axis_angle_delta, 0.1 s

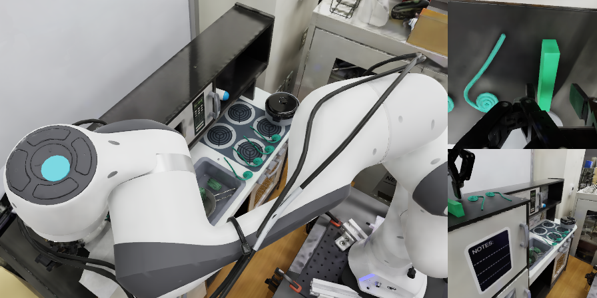R 535 446 412, 34 -2 -94, 1 100 -1, 44. Camera 215 506 964, 31 -50 -81, -85 -53 0

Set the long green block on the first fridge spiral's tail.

position: 0.2 -0.3 -1.1; rotation: 0.39 -0.92 0.09 1.3; gripper: 4.4
